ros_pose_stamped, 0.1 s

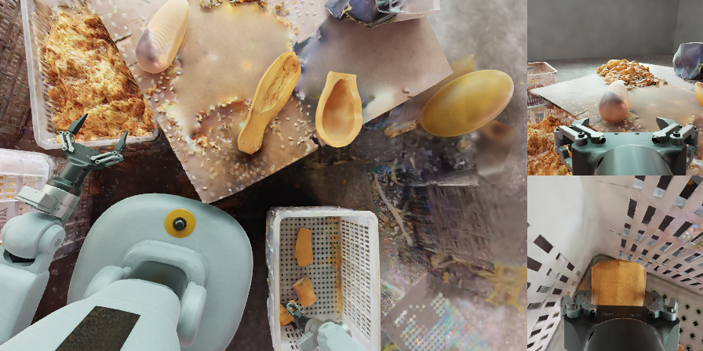R -97 -488 40, -19 25 -95, 78 62 1, 80. L 423 212 446, 96 -13 -25, -13 -99 1, 102. Camera 344 -112 1162, 7 -12 -99, 26 -96 14
right_pose: {position: {x: -0.0974, y: -0.4884, z: 0.0399}, orientation: {x: -0.429, y: -0.889, z: -0.073, w: 0.145}}
right_gripper: {position: 0.0797}
left_pose: {position: {x: 0.4228, y: 0.2118, z: 0.4458}, orientation: {x: 0.791, y: -0.049, z: 0.609, w: 0.046}}
left_gripper: {position: 0.1018}

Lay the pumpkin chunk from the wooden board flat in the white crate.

right_pose: {position: {x: -0.0985, y: -0.4877, z: 0.0322}, orientation: {x: -0.428, y: -0.889, z: -0.074, w: 0.147}}
right_gripper: {position: 0.0382}
left_pose: {position: {x: 0.4229, y: 0.2117, z: 0.4457}, orientation: {x: 0.791, y: -0.049, z: 0.608, w: 0.046}}
